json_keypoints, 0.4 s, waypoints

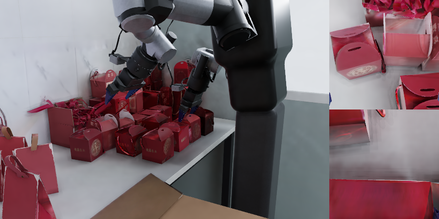R 289 -101 90, 42 -1 -91, -1 -100 1, 97. L 397 226 232, 70 -6 -71, -9 -100 0, 102. Camera -323 1074 483, 50 -83 -25, -85 -52 0
{"right": {"points": [238.6, -100.0, 198.7, 289.2, -42.8, 89.3, 288.5, -159.5, 90.2]}, "left": {"points": [313.5, 233.3, 317.7, 392.0, 164.9, 232.5, 402.8, 286.2, 232.0]}}

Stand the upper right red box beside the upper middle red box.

{"right": {"points": [225.1, -100.2, 261.2, 279.5, -39.7, 153.5, 278.7, -163.0, 154.5]}, "left": {"points": [313.7, 233.3, 317.7, 392.1, 164.4, 232.3, 402.9, 286.8, 231.9]}}
